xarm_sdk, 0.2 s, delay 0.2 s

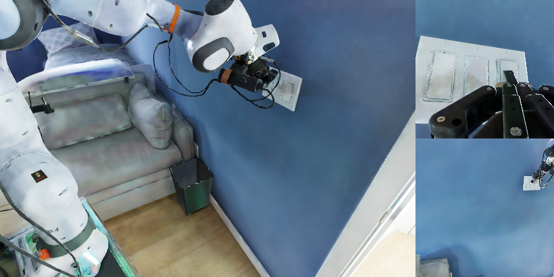R 690 -168 410, 71 -3 -71, 5 100 0, 0. Camera 36 -523 658, 59 59 -56, 70 -72 -2
arm.set_servo_cartesian([689.8, -167.9, 409.9, 179.8, 45.1, 177.0])
arm.set_gripper_position(0)

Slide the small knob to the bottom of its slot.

arm.set_servo_cartesian([704.1, -172.5, 409.5, 180.1, 44.9, 177.2])
arm.set_gripper_position(3)
